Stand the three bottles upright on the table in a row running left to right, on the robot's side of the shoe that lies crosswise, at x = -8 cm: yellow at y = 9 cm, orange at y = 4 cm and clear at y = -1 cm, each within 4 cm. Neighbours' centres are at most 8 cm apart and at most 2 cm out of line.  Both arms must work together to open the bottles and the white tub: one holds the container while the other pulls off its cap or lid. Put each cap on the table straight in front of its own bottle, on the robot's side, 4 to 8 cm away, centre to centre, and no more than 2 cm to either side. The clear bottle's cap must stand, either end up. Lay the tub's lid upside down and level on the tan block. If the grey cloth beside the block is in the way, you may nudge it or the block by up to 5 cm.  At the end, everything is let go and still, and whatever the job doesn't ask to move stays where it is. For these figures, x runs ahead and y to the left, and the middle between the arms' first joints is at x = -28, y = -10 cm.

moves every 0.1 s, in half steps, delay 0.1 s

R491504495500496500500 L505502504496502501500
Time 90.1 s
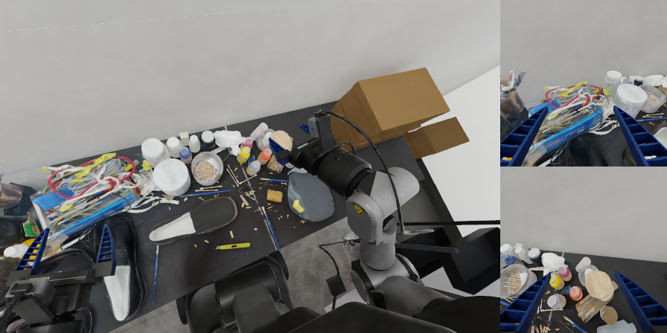C570 R551634316461559571588502547102e608626222 L433634251493526596600500507102e484622138

R482506492502492501500 L510504508494502500500
R448520474503478503500e540488494 L535510527482508503500e452488486
R417532459504464506500e547486492 L554520541469514504500e429492497
R400546446504454506500 L571522551464520507500
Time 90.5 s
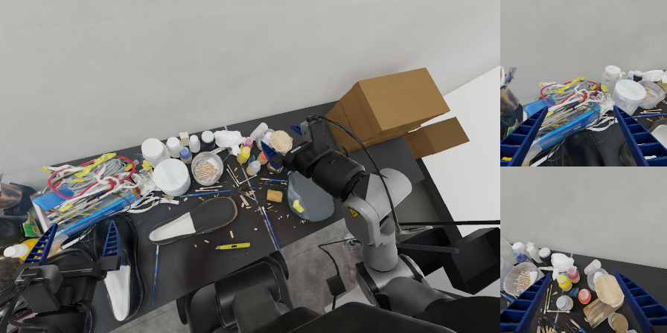C570 R540636312449556565580502561102e611625221 L439638256497540592600501503102e477622140

R391548442504452508500 L574522556462520506500
R389550442504452506500 L577520559460522506500
R386548443506452506500 L577518561462522506500e403512615
R384546444506450508500 L574516563462520506500e402496630
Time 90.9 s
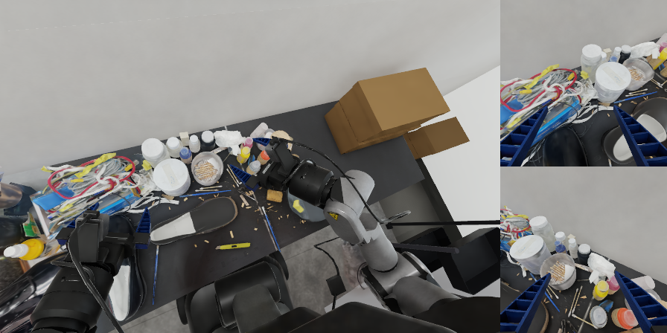C570 R516645300425549545553503585102e614624224 L454644266507565575599502489102e461625157

R386546445506450506500 L573524558460520508500
R394544452507454504500 L569518559462520506500
R398540453504458506500 L566518556465520505500e383406636
R432528471503472503500 L535514535476514509500
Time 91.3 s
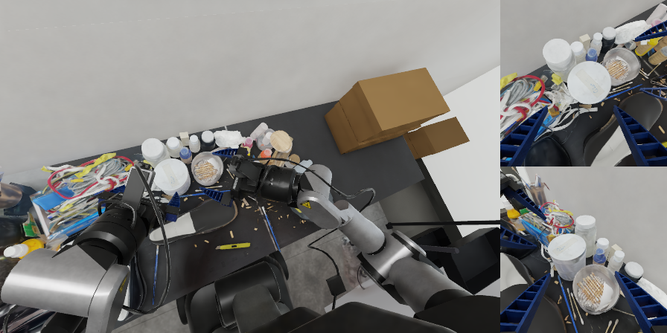C570 R493654288412543518520501598102e610622235 L469649277514584552597499476102e445619181

R461516485502484501500 L518506521487508506500
R481504494502492501500 L510504508493504502500e485478525
R492500499 Le489486507
hold
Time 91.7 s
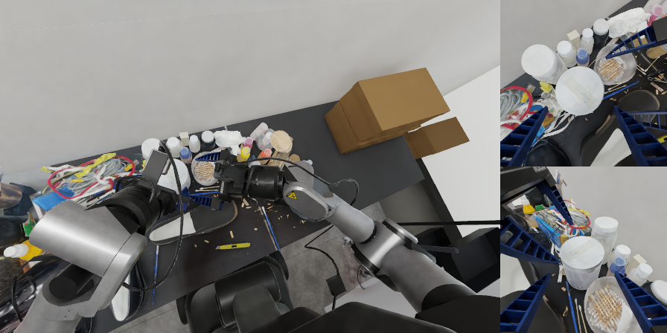C570 R489656287410543512513500599102e606621240 L471650280513588547596500472102e437611192

hold
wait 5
R494504500 L500502500
R485510501 L502504501
R465524503 L503518511e485482506
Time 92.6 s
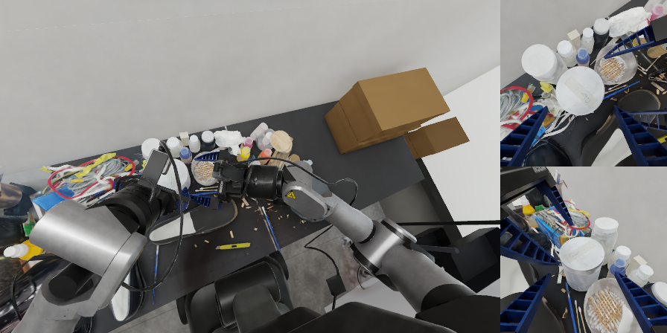C570 R487657287410542512513500599102e604622240 L471650280513588546596500472102e436610193

R449536506 L505532523e485480512
R448538506 L504544531
R454534506 L511550537
R471522505 L511536529e503492522
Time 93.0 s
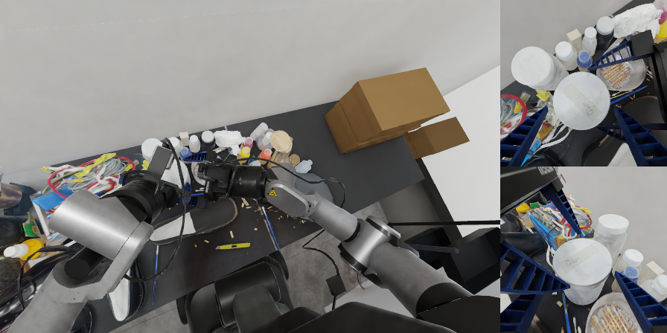C570 R477664288410542512513500599102e596622242 L472659286513588547596501473102e436608195

R485510501 L507520517e490482518
R495504503500500500475 L499506508500500500477
R497502501500500500475e503496509 L501502503500500500477
R500500500500500500486e506496508 L500500500500500500487
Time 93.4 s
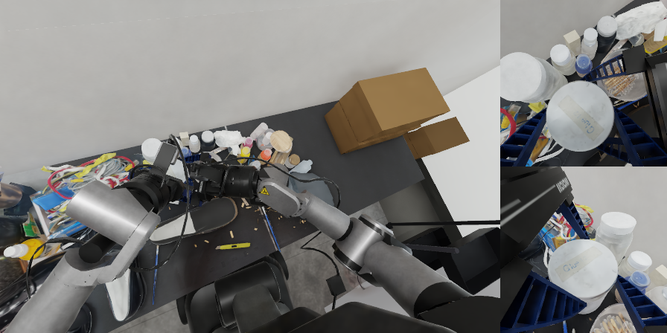C570 R475665288410542512513500599091e593622242 L473661289513588546596500473093e436607198

R502500501500500500487 L502500501500500500487
R502500501500500500487 L502500501500500500487
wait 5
L500494500
L500490500
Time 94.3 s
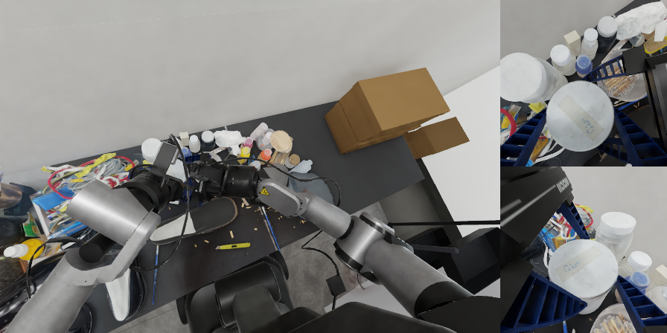C570 R475665288410542512513500599091e593622243 L473661289513588546596500473093e436607198

L500478500
L501466503e478468509
R501504503 L503468503e475462511
L499482502
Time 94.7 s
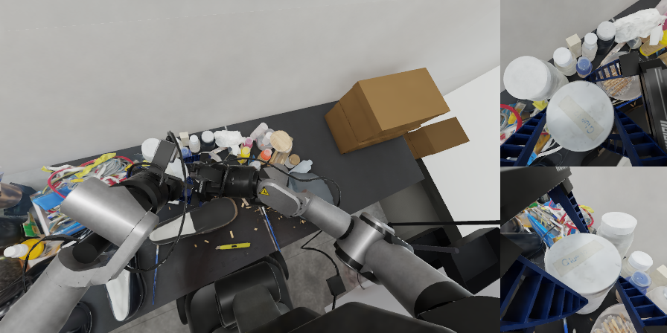C570 R475665288410542512513500599091e593622244 L473656289513588546596500473093e434604199

Re507494511 L500494500
Re507494511
hold
hold
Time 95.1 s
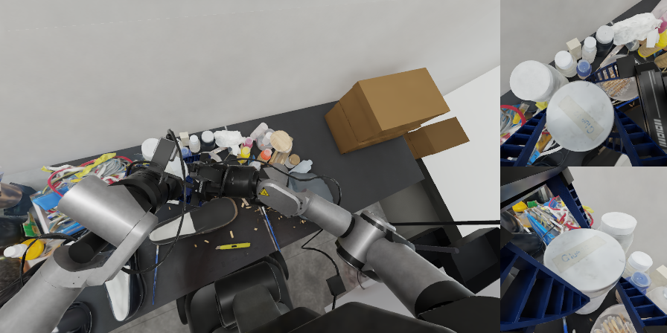C570 R475665288410542512513500599091e594621244 L473656289513588546596500473093e432602200

hold
R502498501500500500514 L496488492
R504496499500500500512 L494476485
R531472496500500500509 L491444476501498492490
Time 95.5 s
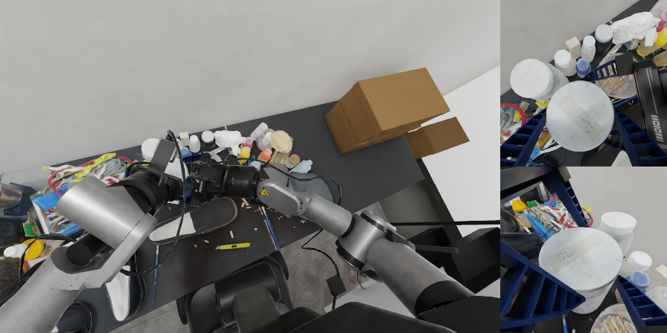C570 R475665289410542512513500599100e596621244 L473654287513588546596500473093e430600198

R554448489 L491422463500496481490e452442467
R568434487500498506500 L506430475499492458490e457452452
R566428484500494513500 L524450485499488441490
R554436482499490521500 L528468491496484431490
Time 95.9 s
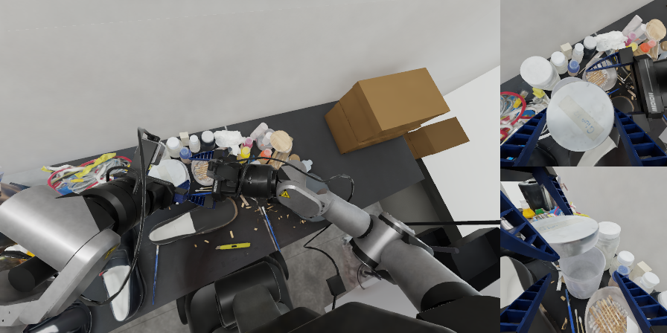C570 R487652286408538510511501599101e607619243 L476640281536581546593471477093e425595191

R542444482499486527500 L532474492494484429490
R539450484499488529500 L534474494494484429490
R540450488499488529500 L534474494494484429490
R537450485497488528500 L534474494495484427490
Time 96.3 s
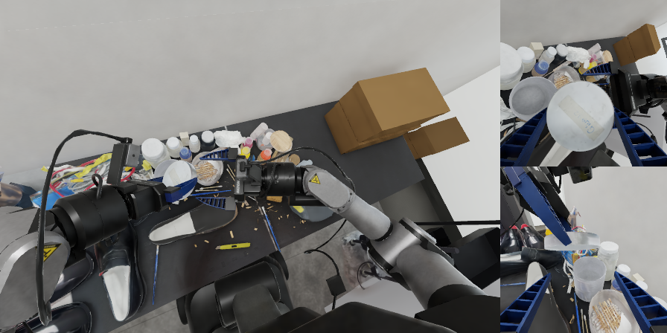C570 R494641283402520501501501600101e615618240 L484634280565559548572432485093e427601182

R534446486497488528500 L534476494495484427490
R535444484496488530500 L535476495493482426490
R536446487496488530500 L534474494493484426490
R532450485497488528500 L534476494494486429490
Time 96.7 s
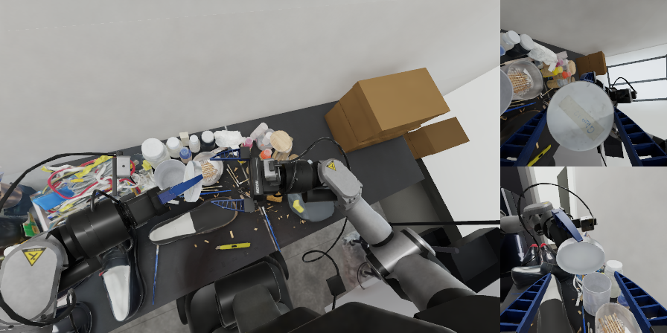C570 R503628279401495490489501599101e614621235 L493627278582514555521402494093e440616175

R530452487497488527500 L531478496496484431490
R518470491499492516500 L522484497496488450490
R507486498499498508500 L511494497497494470490
R501492498 L503496499500496487490
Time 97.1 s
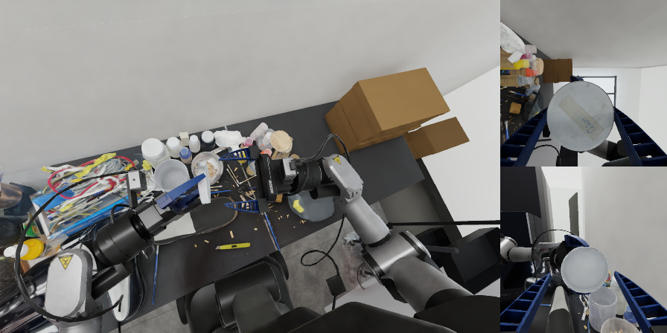C570 R507622277403484484484500599101e613622234 L498624277579487560486401497093e452625171

R499496497
R499498497 L496500501
R499496497 L497500501
R499496497
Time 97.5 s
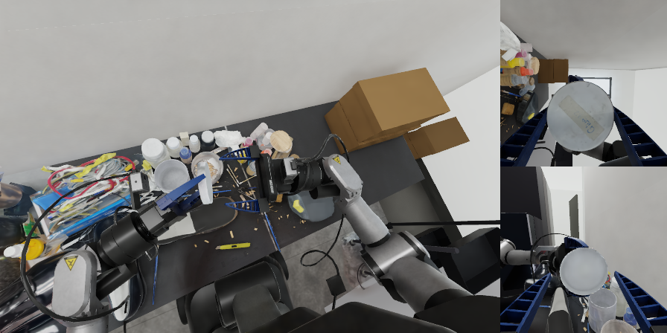C570 R507622277403482484484500599101e612622234 L499623277577485561483402497093e454626170

R499496497
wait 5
R492502497
R484502497
R461506497
R444510498
